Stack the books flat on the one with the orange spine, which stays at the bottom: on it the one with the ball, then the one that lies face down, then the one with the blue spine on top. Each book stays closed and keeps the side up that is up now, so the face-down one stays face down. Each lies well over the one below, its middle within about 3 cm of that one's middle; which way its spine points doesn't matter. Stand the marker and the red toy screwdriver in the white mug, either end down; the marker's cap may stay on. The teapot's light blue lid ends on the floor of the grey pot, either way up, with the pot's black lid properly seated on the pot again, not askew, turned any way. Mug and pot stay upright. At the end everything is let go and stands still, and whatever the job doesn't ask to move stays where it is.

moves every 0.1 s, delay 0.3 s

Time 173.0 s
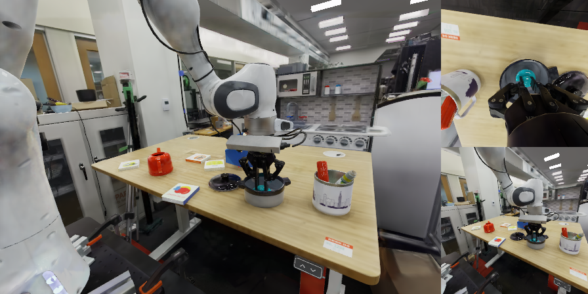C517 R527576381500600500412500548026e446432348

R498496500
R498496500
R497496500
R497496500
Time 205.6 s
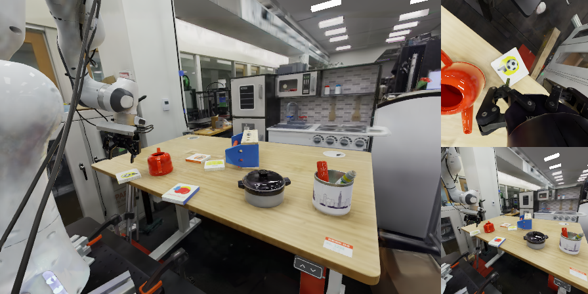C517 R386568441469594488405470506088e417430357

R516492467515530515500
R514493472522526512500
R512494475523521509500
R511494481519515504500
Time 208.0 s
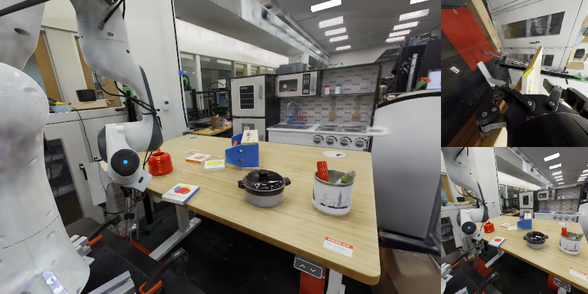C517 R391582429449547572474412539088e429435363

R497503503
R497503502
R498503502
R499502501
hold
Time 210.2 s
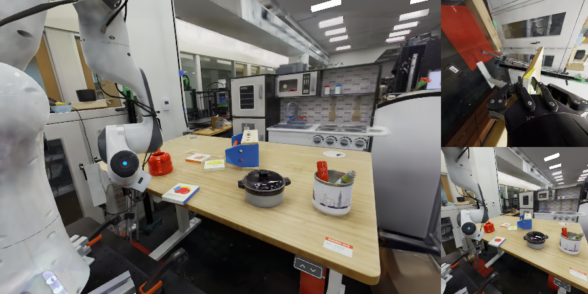C517 R390582431449546572473411537026e429435362

R502434498498500500479
R514429501498502500484
R524424505500502500486
R539424514501503500486
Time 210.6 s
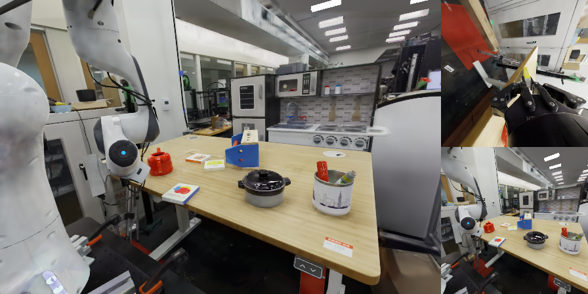C517 R390571433449547573473411538014e424428353

R550426521501504500486
R563437528501506500490
R571448535501508501490
R577466542500508501490
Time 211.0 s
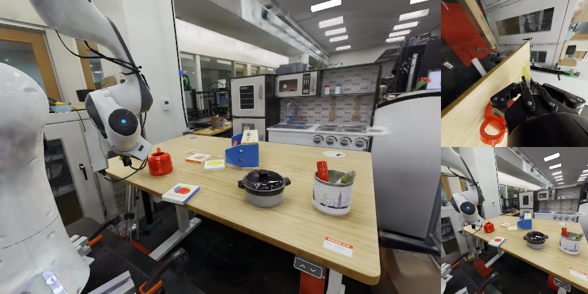C517 R396554437452547574474412540014e417421337

R580481547499508501490
R581501550499508502490
R581518552498508502490
R577540552498507502490
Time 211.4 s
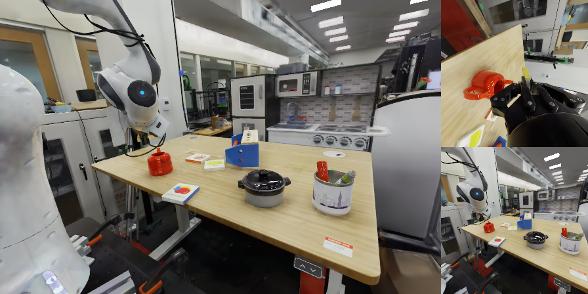C517 R417538446459546578477411540014e415418328

R575557552497506502490
R566568547497504501490
R559572542498503501490
R545568534
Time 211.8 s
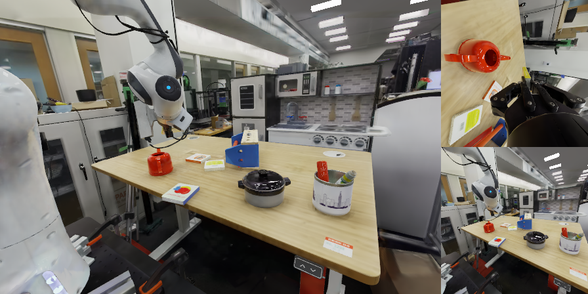C517 R442539459468545583483411542014e425423339

R534560527500501500490
R522547520
R514536514
R509525510
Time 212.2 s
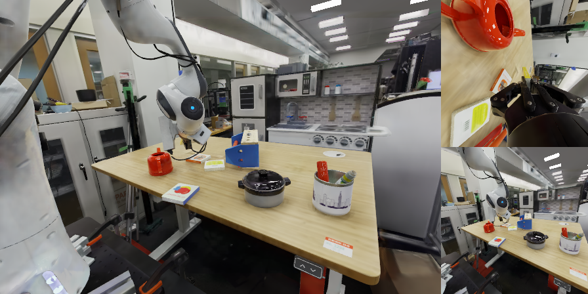C517 R456557468471547583485412545014e437432354

R507518508
R507513506
R507511506
R507510505
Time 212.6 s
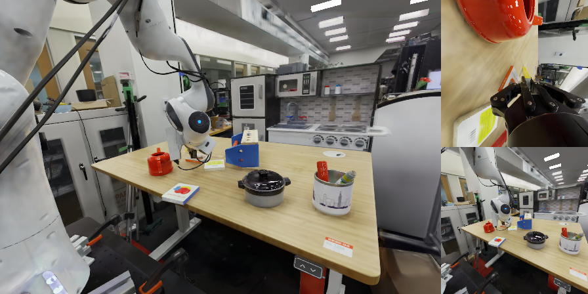C517 R457565470471548583485412546014e442438361

R506509505
R506509505
R506508505
R506508505
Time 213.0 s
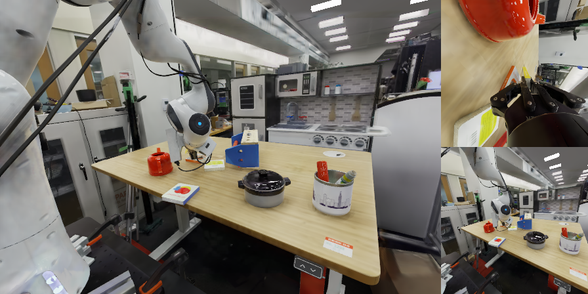C517 R458566470471548583485412545014e442439362

R506508505
R505508504
R504507503
R501505502
R500501502
R499498501
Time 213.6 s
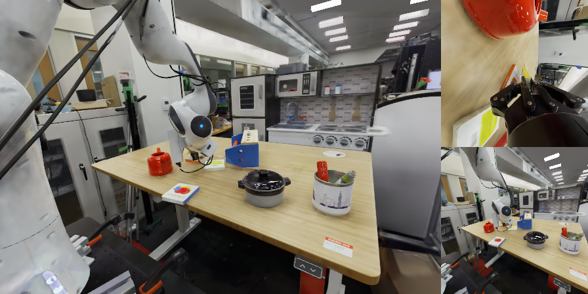C517 R459568471471547584485412544014e443440362

R498497500
R498497499
R498497498
R499497498
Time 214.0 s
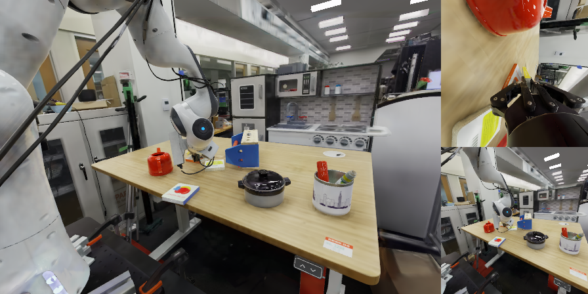C517 R459569472471546584485411544014e444441364

R500497497
R500497497
R500497497
R499497498
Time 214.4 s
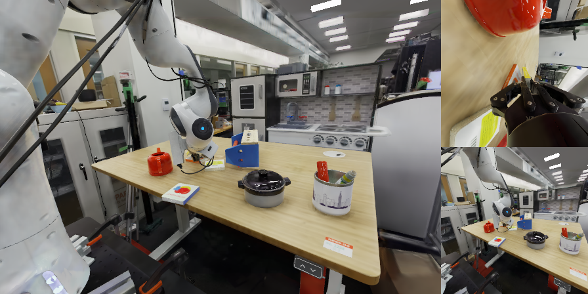C517 R459569472471546584485411544014e444441364

R499497498
R499497498
R499498497
R499499497
R499500497
hold
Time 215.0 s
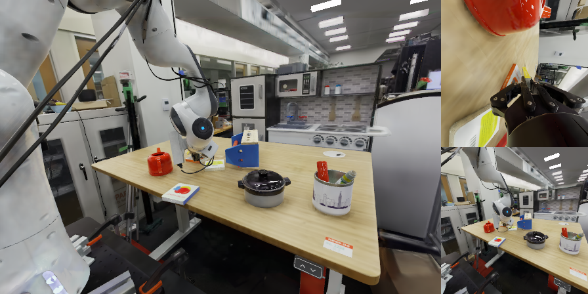C517 R459568472471546584485411543014e444441364

hold
hold
hold
hold
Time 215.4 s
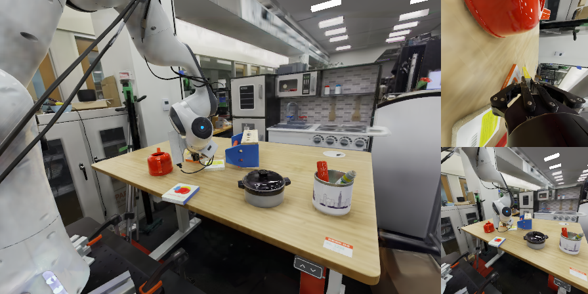C517 R459568471471547584485411544014e443440363

R500500501499500500540
R500500501500500500540
R500500501500500500540
R500500500500500500540
R502501497500500500540
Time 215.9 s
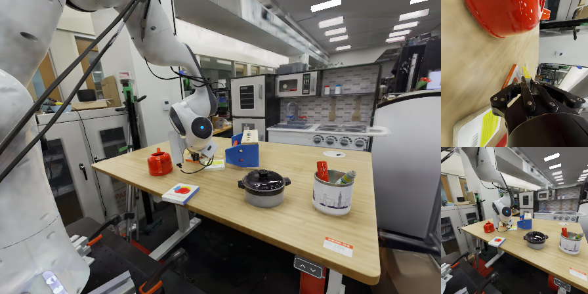C517 R459568471471547584485412544020e443440363

R503502493500500500536
R504502488500500500523
R505502484500500500510
R505500481
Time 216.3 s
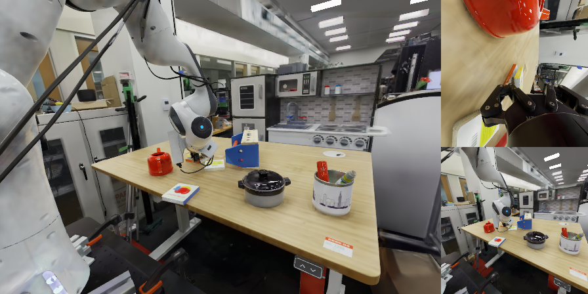C517 R459568471471547584485412544079e443440363

R504499480
R504492478
R504487477
R506479477501496498500
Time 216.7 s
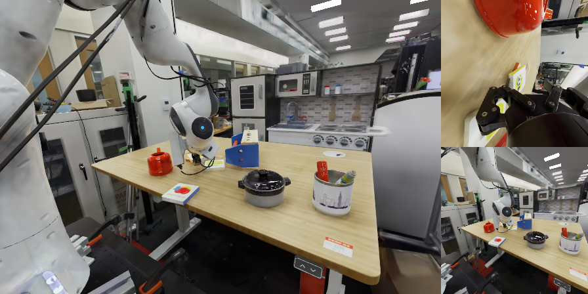C517 R461569467473548583486412546088e443439362

R506473476501493496500
R507476482498487489500
R508483487496482484500
R512493493492474473500
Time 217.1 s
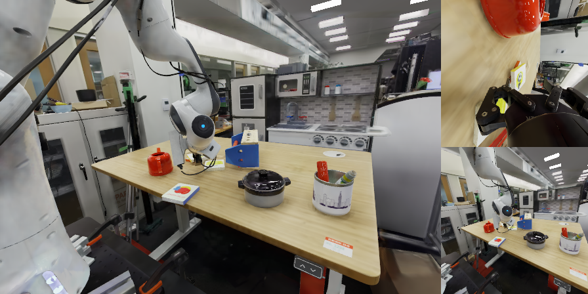C517 R464566462473549583484413546088e442436358

R516501498489467465500
R521505505487461456500
R524507510486457452500
R526509512486456449500
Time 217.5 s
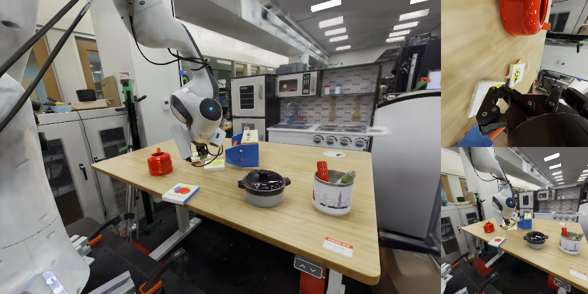C517 R467561458468560573456422544088e439432354

R527510512486455449500
R528513511485455449500
R530515510484455450500
R530517510485457453500
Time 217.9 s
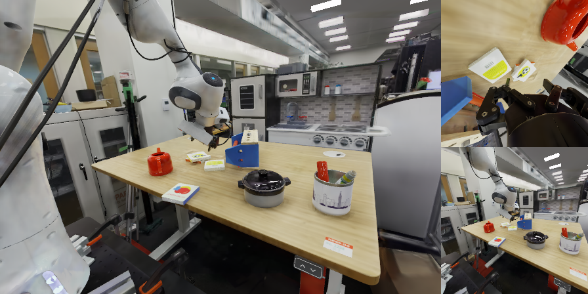C517 R474560460479584551410464523088e435432356

R529520510485460456500
R527524508486466462500
R524527506488471468500
R520530505490479476500
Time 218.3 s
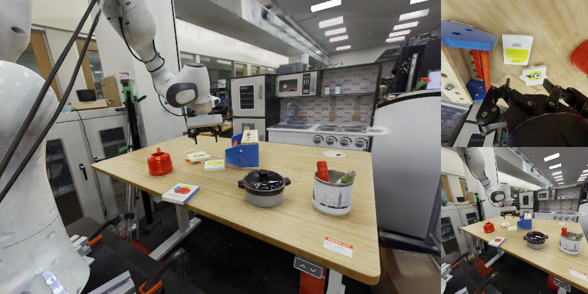C517 R480559462503593537401508488088e429433359

R518531504492484482500
R516529503493489488500
R515527503494491492500
R513523503495493494500
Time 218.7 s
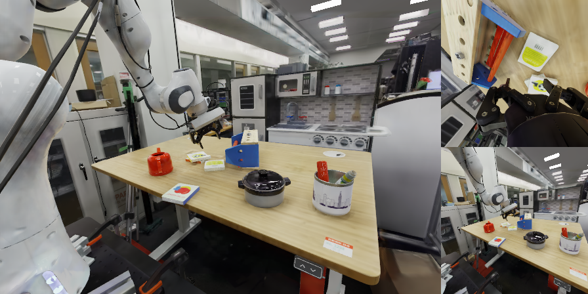C517 R485562465524592532415536461088e424436366

R512520504495494496500
R511517503495495496500
R510516503495495497500
R510516502495495497500
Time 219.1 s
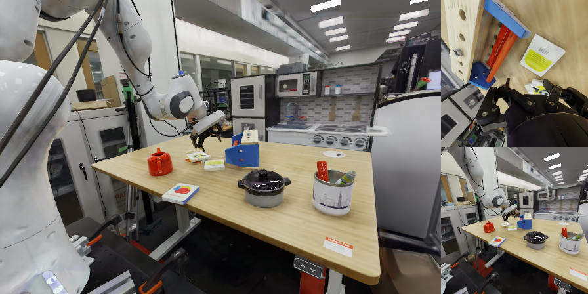C517 R487566465527591532418539458088e423439369

R509516502495495497500
R508516501496496498500
R507513501497497499500
R504507501
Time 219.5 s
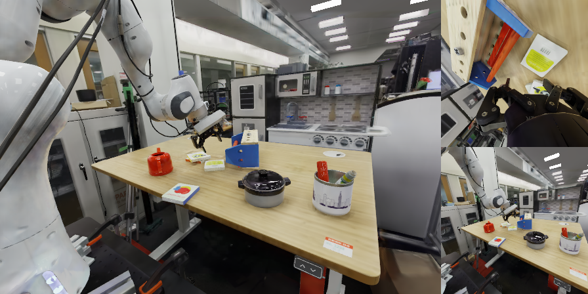C517 R488567465527591531419539456088e423440370

R500502501
R497497501
R495496500
R496496499
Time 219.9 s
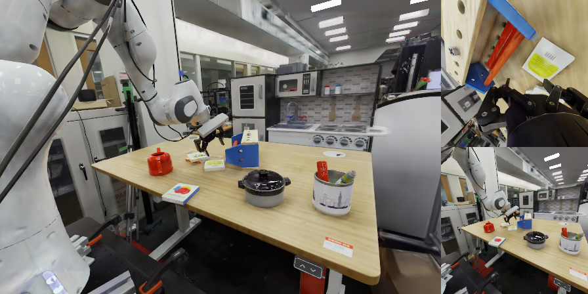C517 R490571465529591529421540453088e424443372

R496496497
R497496497
R498496497
R498496497
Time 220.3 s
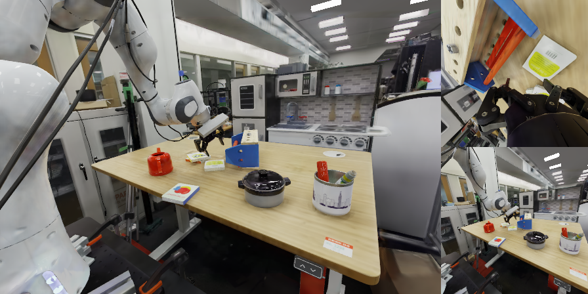C517 R490571466528591529421539452088e424443373

R498497496
R498498496
R498499496
R498500497
R498501498
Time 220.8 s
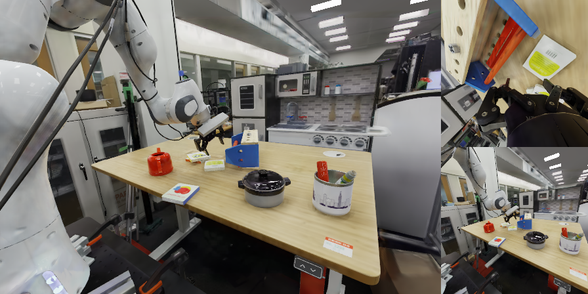C517 R490570466528591530421539453088e424442372

hold
hold
hold
hold
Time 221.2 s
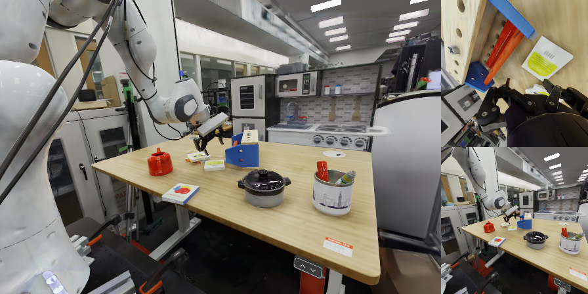C517 R489570465527592529421539453088e424442371

hold
R501500501500500499460
R501500501500500499460
R501500501500500499460
R501500501500500499460
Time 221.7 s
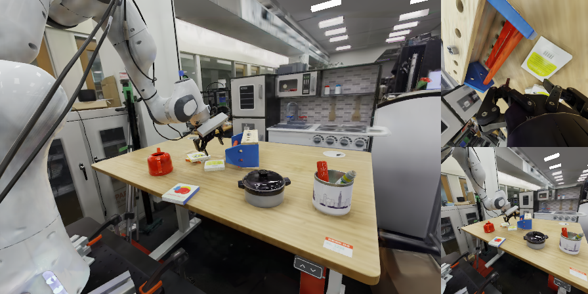C517 R489570465527592529421538453087e424442371

R502500501500500499460
R502501501500501499460
R502501501500501499467
R502501501500501499484
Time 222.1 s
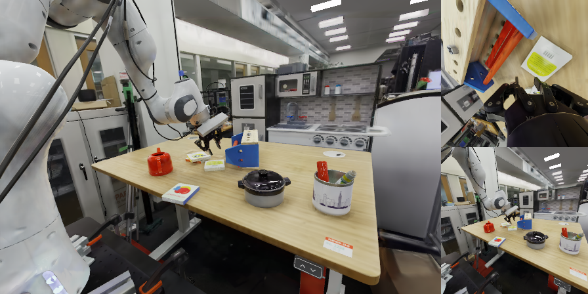C517 R489570465527592529421539452033e424442371

R503506502500501500493
R505511504
R510521507
R514529510
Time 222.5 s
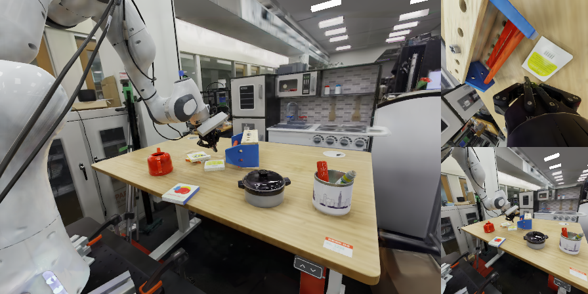C517 R489569465528591529421539452000e424442372

R515532513
R515532515
R512527515
R510521514
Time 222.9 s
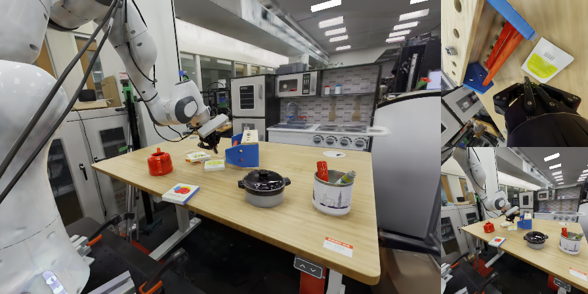C517 R490573465528592528421539452000e425444373

R507515513
R506511512
R505509510
R504508509
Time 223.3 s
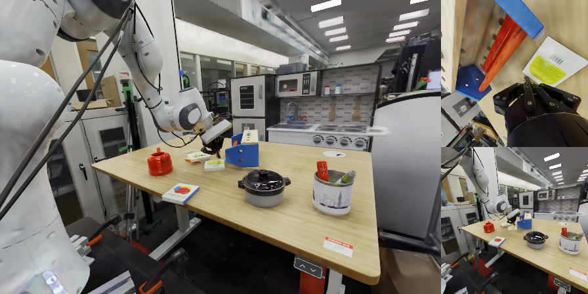C517 R493579467529592528421539452000e427448377

R504508507
R504508507
R504508507
R504507506
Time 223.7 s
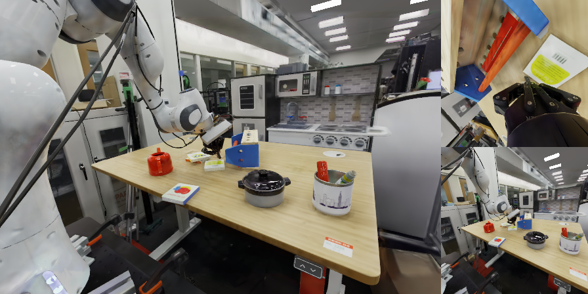C517 R493579468529592528421539452000e427449377

R503506505
R502503503
R500501502
R499499501
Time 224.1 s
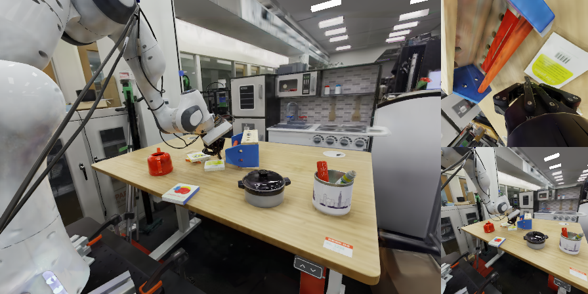C517 R494581469528592529421539453000e428450378

R498498500
R498498499
R499498498
R499498498
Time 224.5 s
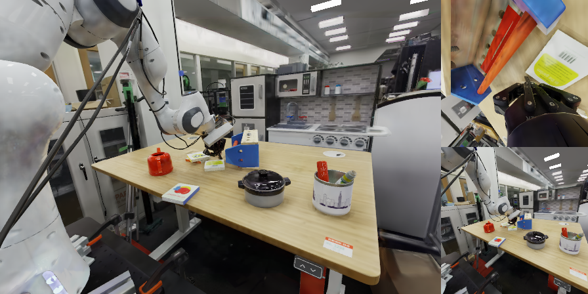C517 R494581470528592529421539453000e429451379

R499498498
R498498498
R498498498
R498498498
R498498496
R498497494
R498497487
R497497480
R496497472
R494496467
R493495464
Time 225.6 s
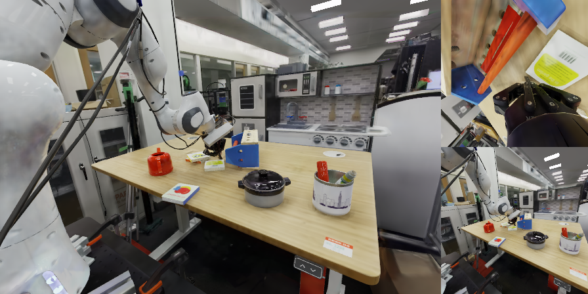C517 R494582469528591529421540453000e429451378

R493494463
R492494463
R491495463
R491495464
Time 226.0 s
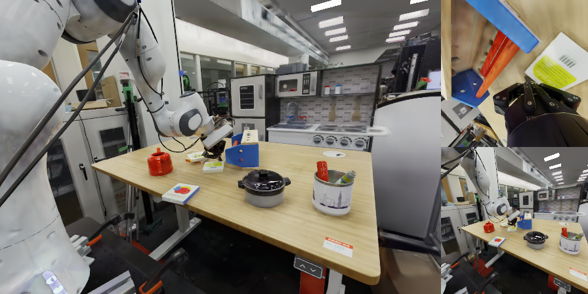C517 R494582461529591529421540453000e429448376

R491495464
R491495465
R491495465
R490495465
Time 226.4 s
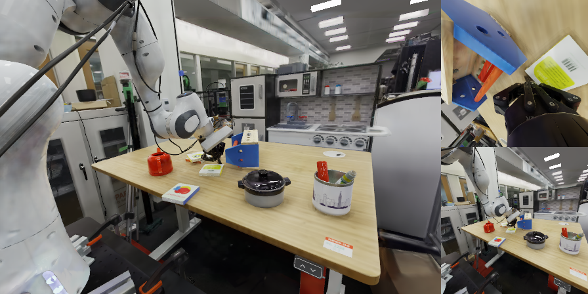C517 R493582453529591529421540453000e430445373

R490495465
R490495468
R490495470
R491495476
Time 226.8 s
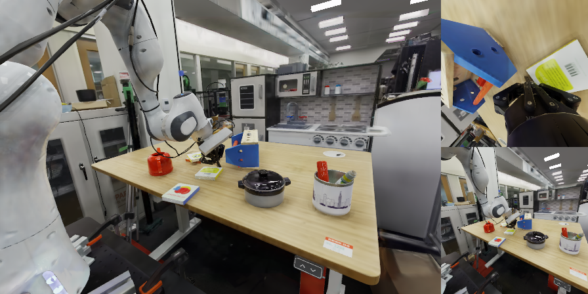C517 R492582444529591529421540454000e432442369

R492495480
R493495486
R494495489
R494495492
